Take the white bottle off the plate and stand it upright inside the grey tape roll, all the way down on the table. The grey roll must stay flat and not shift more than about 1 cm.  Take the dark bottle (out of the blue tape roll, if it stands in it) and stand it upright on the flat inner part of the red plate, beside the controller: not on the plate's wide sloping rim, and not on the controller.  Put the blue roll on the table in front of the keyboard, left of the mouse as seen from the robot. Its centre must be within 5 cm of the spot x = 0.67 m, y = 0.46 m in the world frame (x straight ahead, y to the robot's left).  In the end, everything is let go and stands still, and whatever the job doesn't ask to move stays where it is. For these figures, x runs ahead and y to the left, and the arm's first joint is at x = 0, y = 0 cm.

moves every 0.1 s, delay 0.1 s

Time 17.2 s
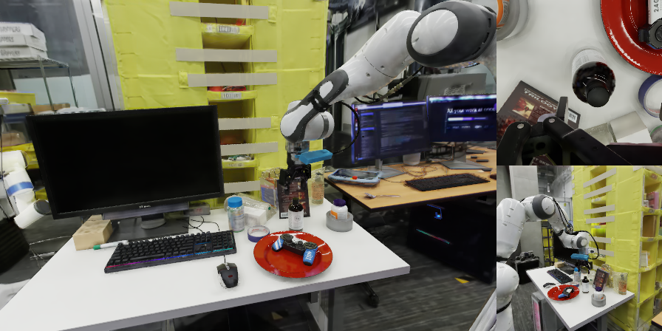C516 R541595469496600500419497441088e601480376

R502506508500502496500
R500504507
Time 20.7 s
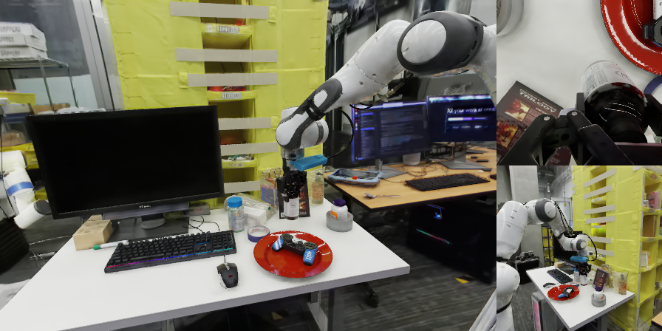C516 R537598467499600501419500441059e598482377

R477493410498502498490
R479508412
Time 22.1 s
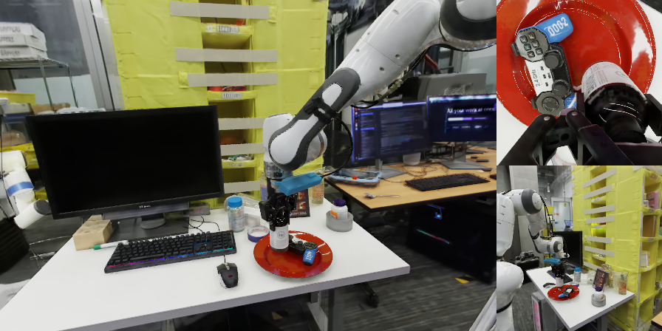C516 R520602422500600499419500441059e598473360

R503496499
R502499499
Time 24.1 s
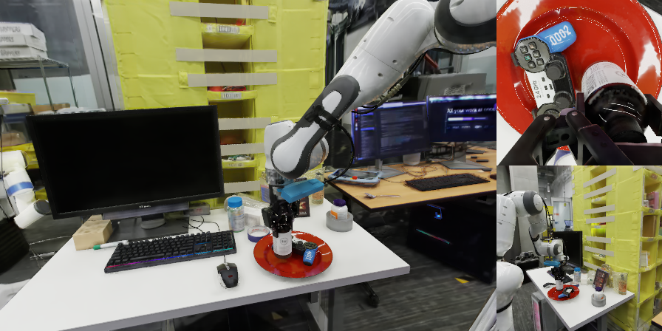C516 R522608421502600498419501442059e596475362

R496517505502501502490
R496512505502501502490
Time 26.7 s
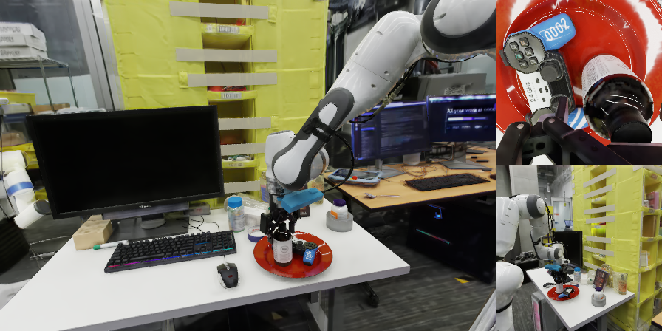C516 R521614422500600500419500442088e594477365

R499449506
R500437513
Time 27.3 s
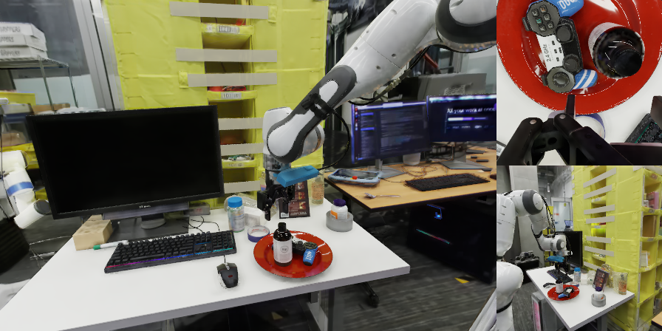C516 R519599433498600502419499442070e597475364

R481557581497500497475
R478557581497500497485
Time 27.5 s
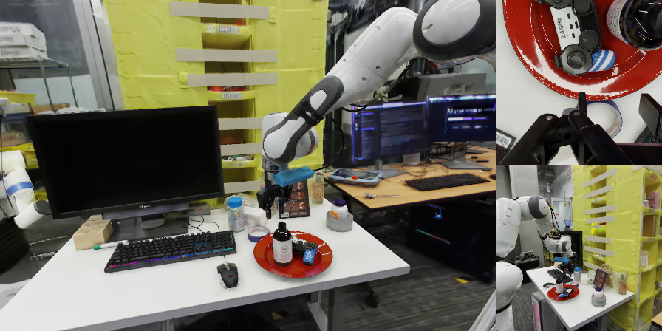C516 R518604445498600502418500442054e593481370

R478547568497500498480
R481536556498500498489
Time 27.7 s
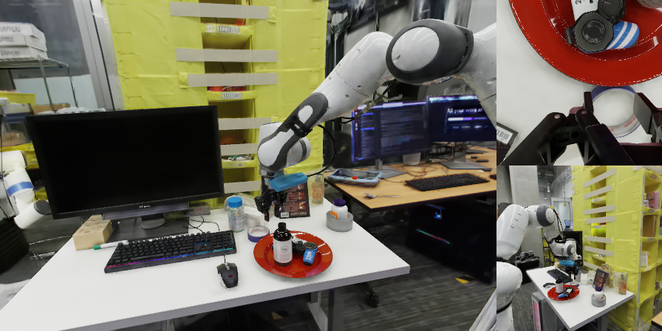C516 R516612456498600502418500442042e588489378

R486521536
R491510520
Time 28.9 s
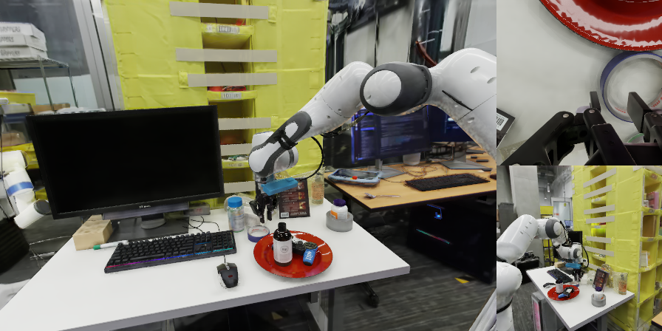C516 R511620467500600499418499442034e583502387

R501498500
R501498500
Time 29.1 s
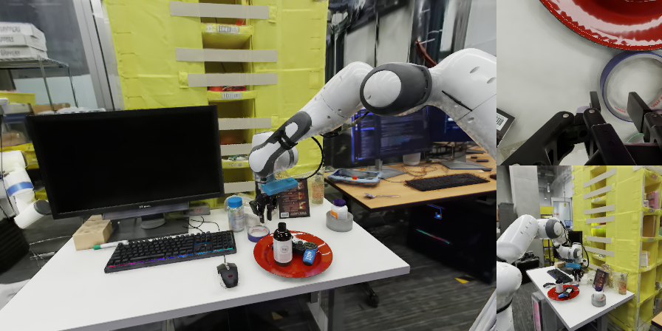C516 R511620467499600499418499442034e583502387

R501499499
R501499499
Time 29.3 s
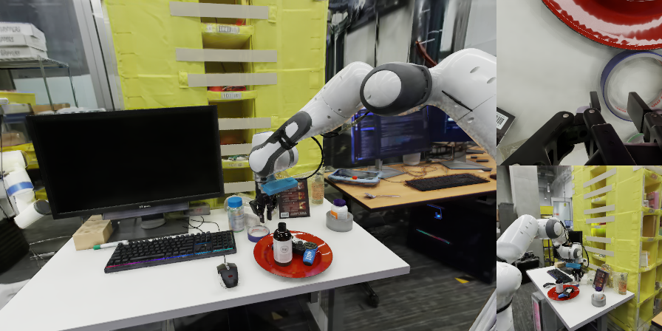C516 R511620467500600500418499442034e583502387

hold
R499507501
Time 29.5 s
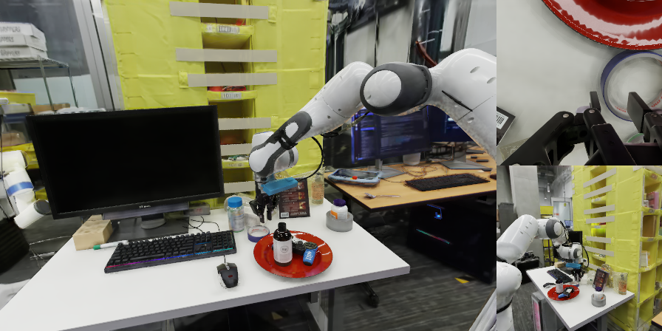C516 R511620467500600500419500442034e583503387

R498516503
R497526503
R497534504
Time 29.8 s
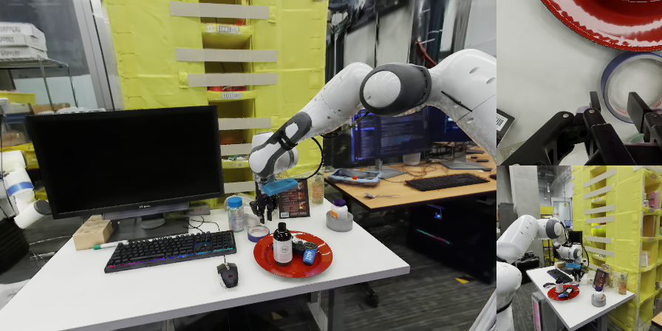C516 R512621467500600499419500442034e583503388

R497533504
R496529505
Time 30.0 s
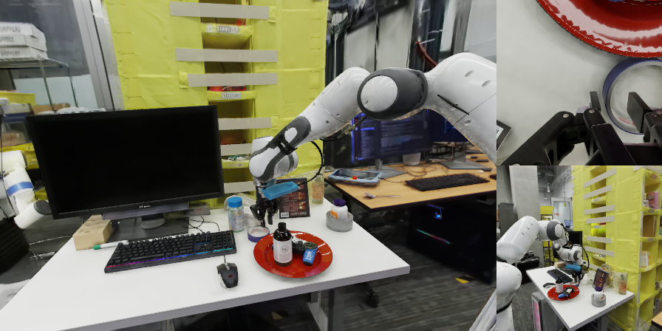C516 R512626466501600498419500442034e582505389

R495519505502500501491
R495510506503500501491
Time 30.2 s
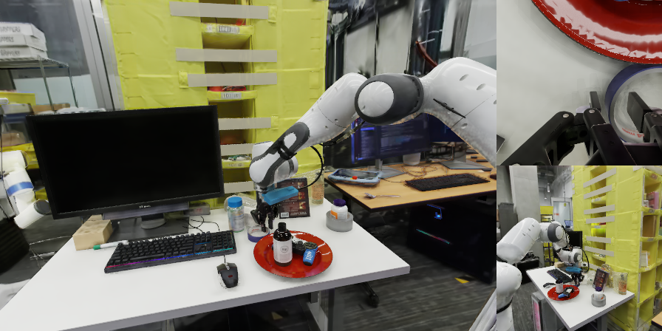C516 R513630466502600497419500442033e582508390

R494504507503500502468
R494501506503501502475
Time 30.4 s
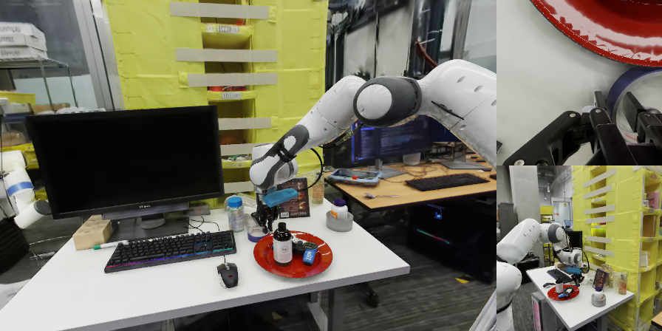C516 R513631466502600497419500442024e581509390

R495501505503501502478
R495501505502501502488
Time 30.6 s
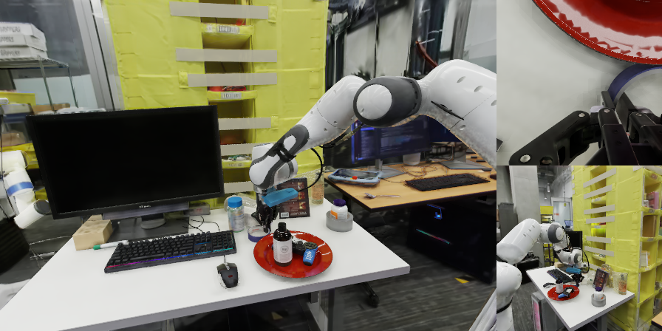C516 R512631467501600498419500442010e581509390

R494497507501501501491
R491492511501501501492
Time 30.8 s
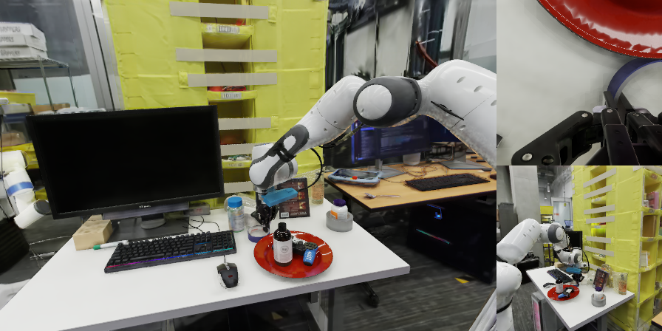C516 R512631467501600499419500442008e581509390

R492474510501501500492
R495459505
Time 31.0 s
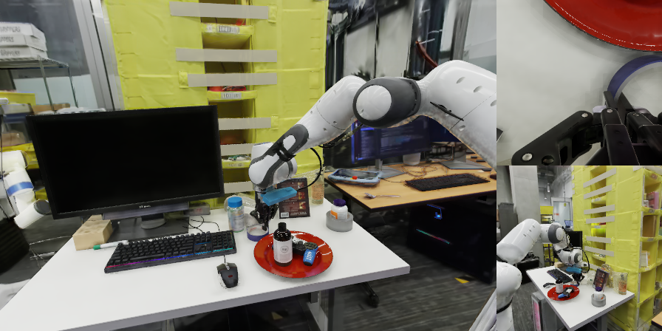C516 R510629469500600500419500442008e581509390

R484449485
R472442466
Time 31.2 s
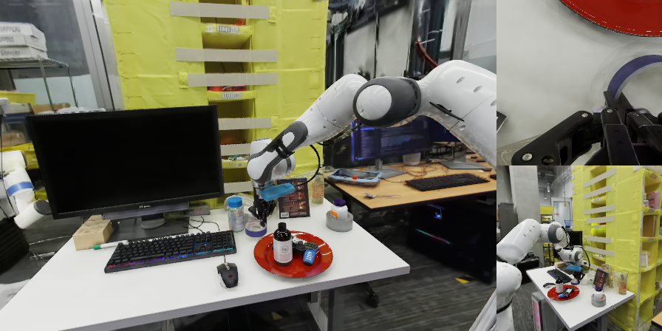C516 R509625471499600501419500442008e581508390

R458444447499503499492
R451450437499505498492
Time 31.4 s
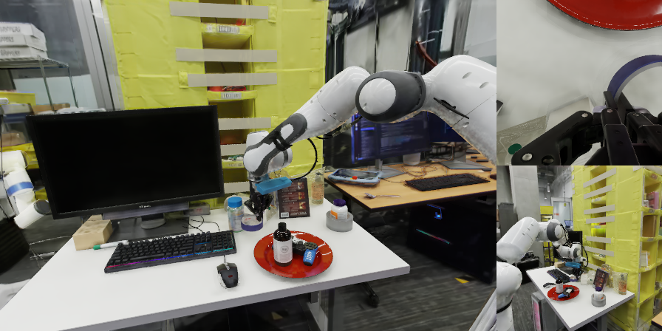C516 R504617467498600501418499442008e581505387

R450458433499506498492
R452464433499506497492
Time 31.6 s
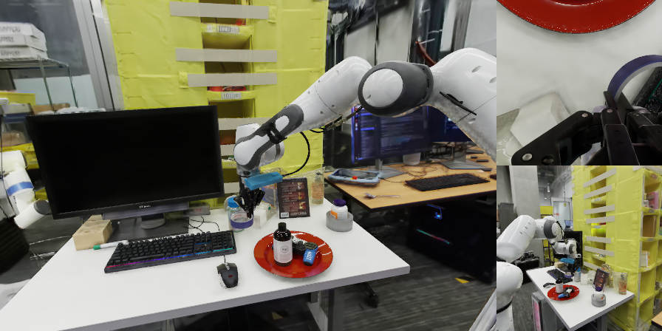C516 R494610458498600500417499444008e579502383

R453467436499506498492
R452467439499506498492
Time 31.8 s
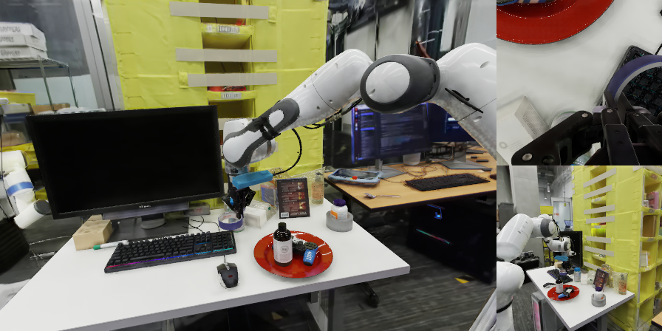C516 R485605448498600500416499446008e576500378

R451470441500507498492
R449472441500507498492
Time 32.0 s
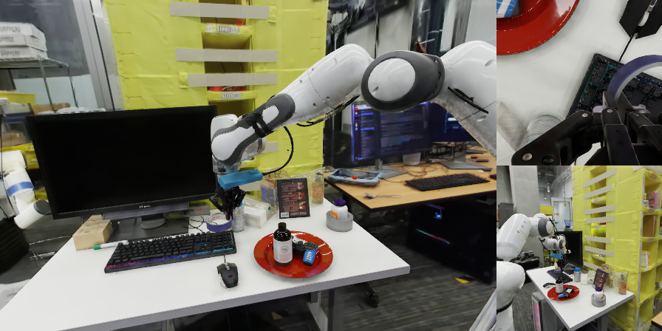C516 R477601438498600500414498449008e573500374

R447483440500508498492
R444494440500508498492
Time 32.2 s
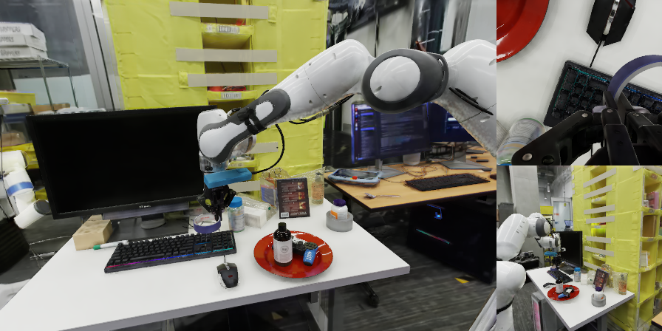C516 R469596429498600500413499451008e570500370

R447521447500506498492
R450543454500504498492
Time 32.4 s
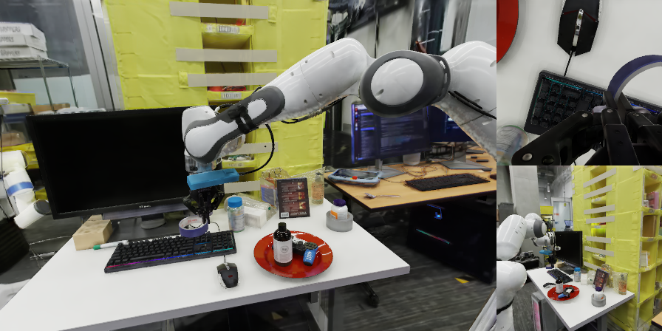C516 R460594419498600500411499455008e567502367

R463567469500503498492
R474580482
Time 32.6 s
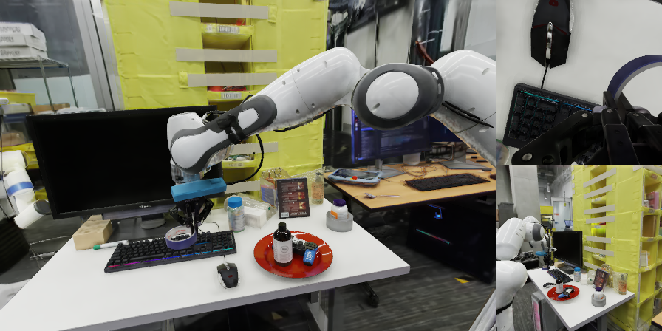C516 R454600411499600500410499456008e562508365

R483576495
R487567503
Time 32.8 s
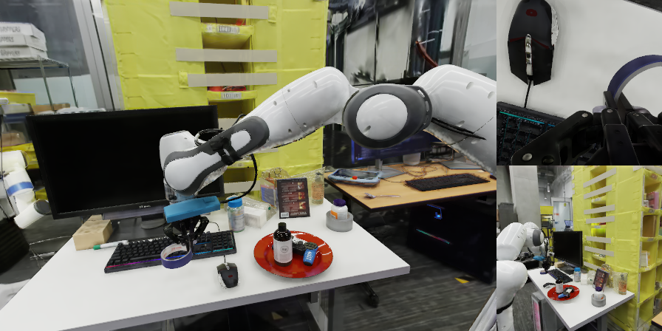C516 R451613407501600499410501457008e558515365

R490548505
R491532504
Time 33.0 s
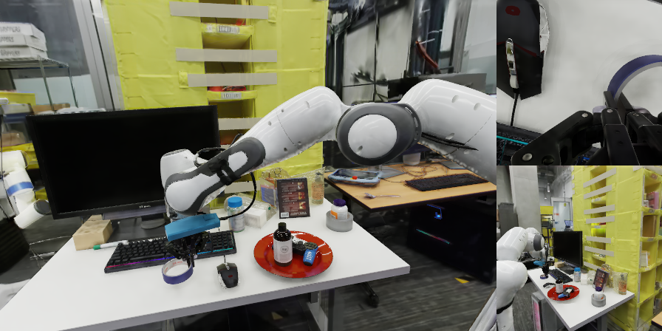C516 R451624407502600498410501457008e556522365

R492517504
R492508503
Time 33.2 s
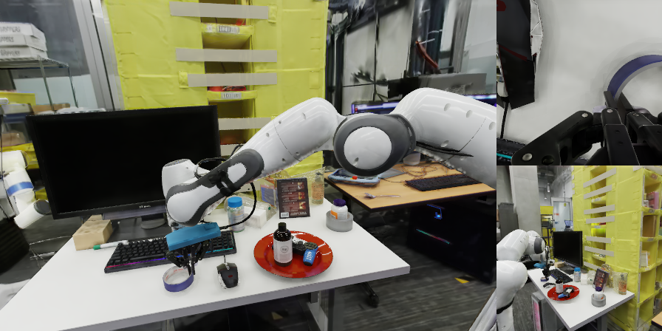C516 R450629407501600498410501457008e555526366

R493503503
R494502502
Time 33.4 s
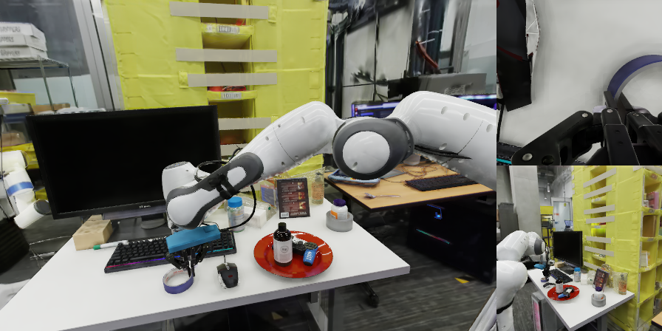C516 R450630407501600498410500457008e555527366

R495501501501500501524
R496500501501500501524
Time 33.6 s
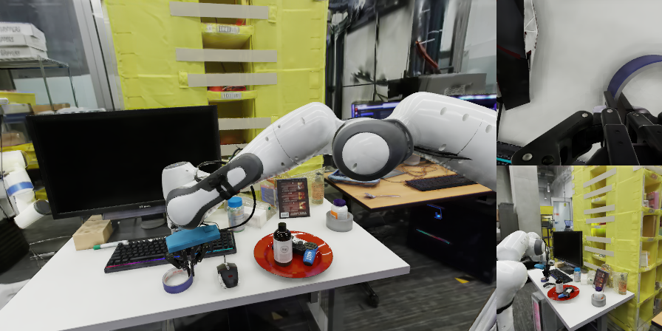C516 R449630408501600499409500457008e555528366

R496500501501500500523
R497500500501500500514
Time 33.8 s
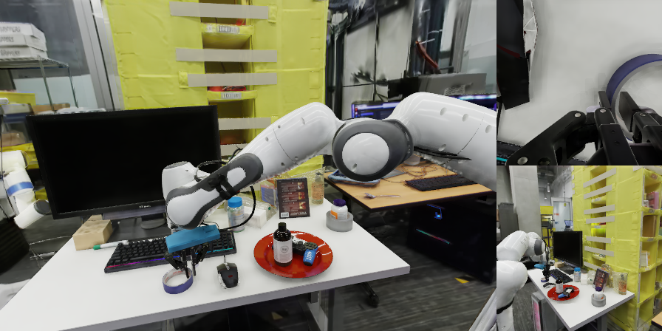C516 R449630408501600499409500457022e555528366

R497501500
R498502500
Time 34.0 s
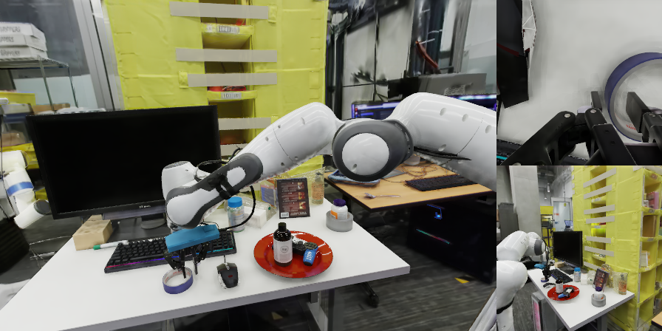C516 R449630408500600499409500458032e555528366

R498502500
R499501499
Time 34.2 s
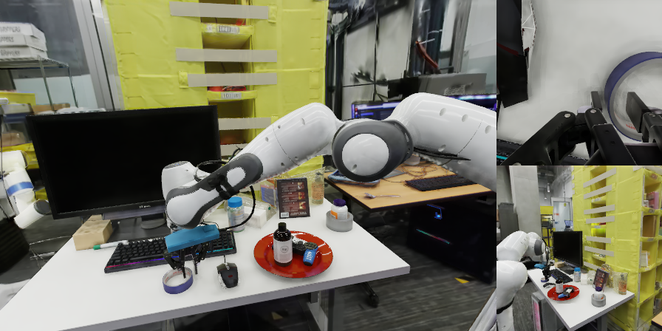C516 R449630408500600499409500458032e555529366

hold
hold
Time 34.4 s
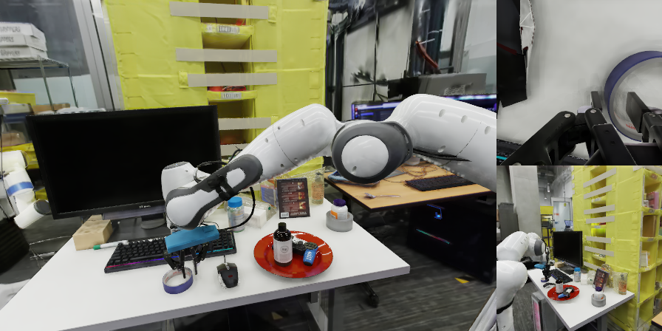C516 R448631408500600499409500457032e555529366

hold
hold
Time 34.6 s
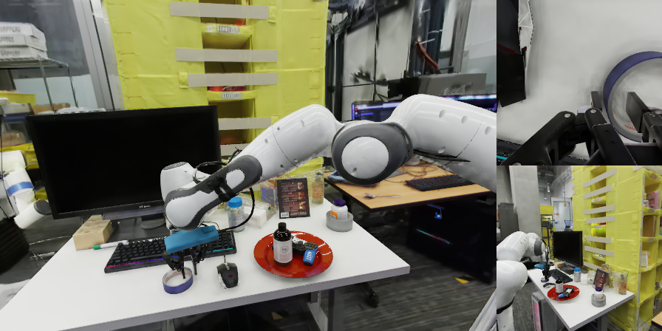C516 R448631408500600500410500457032e555529365

hold
hold
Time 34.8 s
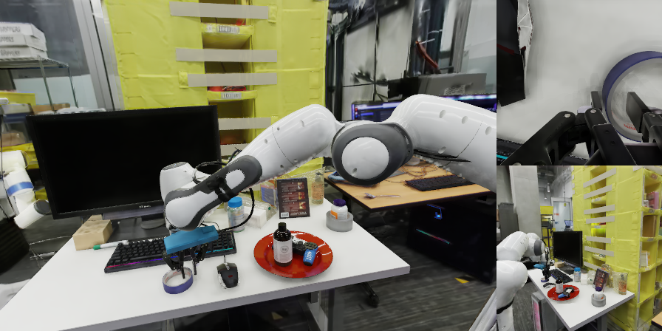C516 R448631408500600500410500457032e554529365

hold
hold
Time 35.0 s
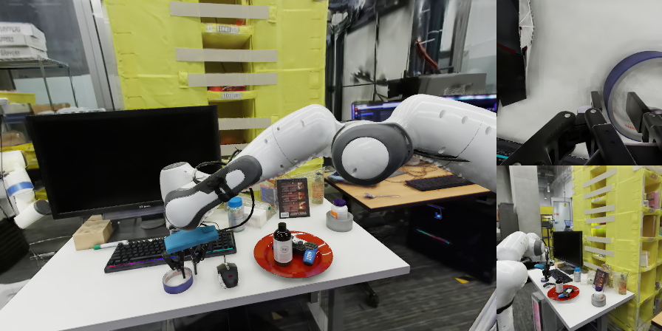C516 R448631408501600500410501457032e554529365

hold
R501493499
R502486498
R502469498
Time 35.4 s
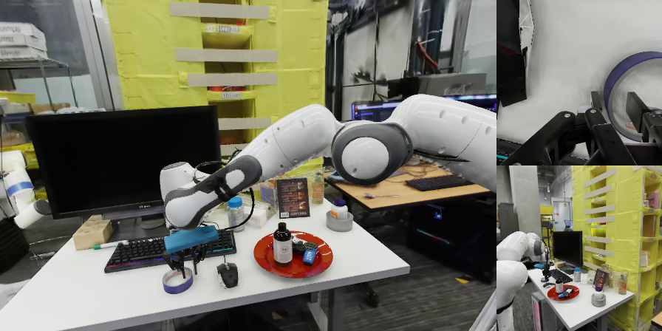C516 R448630408501600500410501457032e554529365

R504454498
R507440496
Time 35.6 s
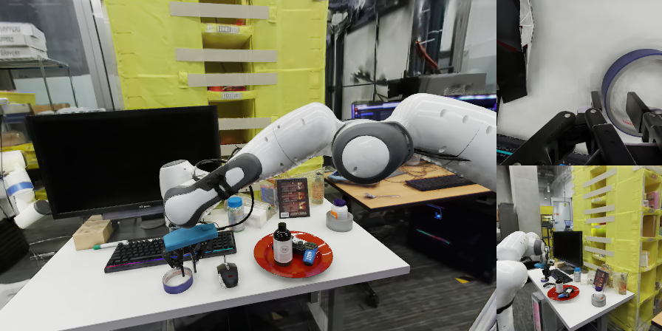C516 R448628408500600500409500458032e555528365

R511434495
R515442493
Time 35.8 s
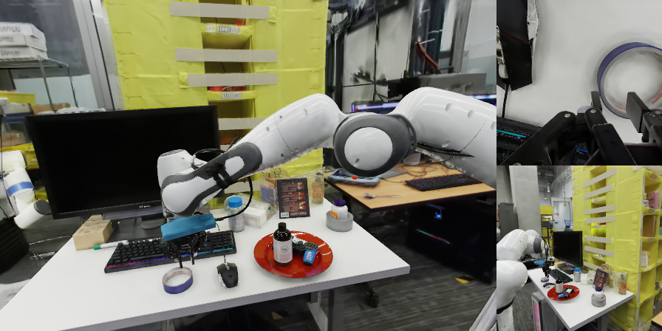C516 R447619409500600500409500458032e556524365

R519454491
R519473492
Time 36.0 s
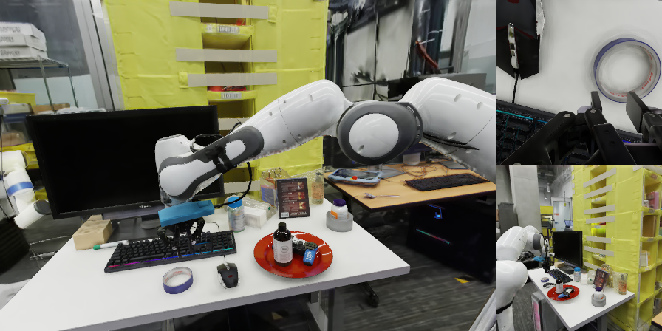C516 R447610408499600501409500458032e557519364

R517488493
R515497495
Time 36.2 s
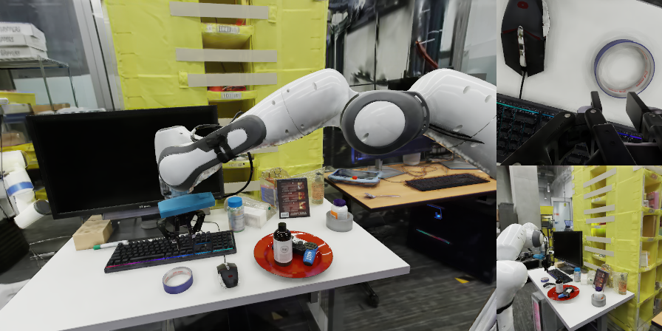C516 R448605408500600501409500457032e558515364

R512501496
R510500497
